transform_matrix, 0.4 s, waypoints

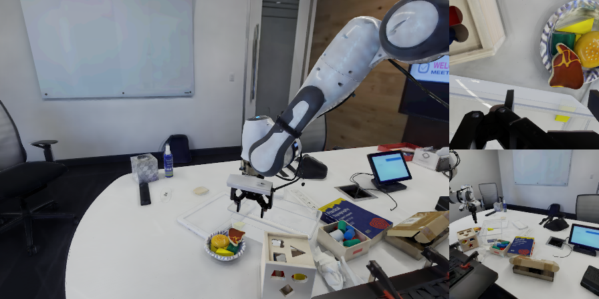R 528 301 168, 2 0 -100, 61 79 1, 81. Camera -157 618 681, 89 -28 -35, -29 -96 3
matrix: -0.791 0.611 0.025 0.528 0.611 0.791 -0.002 0.301 -0.021 0.014 -1.000 0.168; gripper: 0.081

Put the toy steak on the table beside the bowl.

matrix: -0.739 0.673 0.032 0.571 0.672 0.740 -0.027 0.330 -0.042 0.002 -0.999 0.092
